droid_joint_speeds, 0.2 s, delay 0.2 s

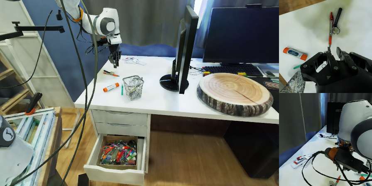R joints 69 55 -17 -78 19 131 86, 415 602 85, 0 0 -100, 63 78 0, 25. Camera 311 -322 500, 23 78 -58, 96 -29 0

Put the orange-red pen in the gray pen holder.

[0.01, -0.01, -0.01, -0.01, 0.01, 0.00, 0.00, 0.71]
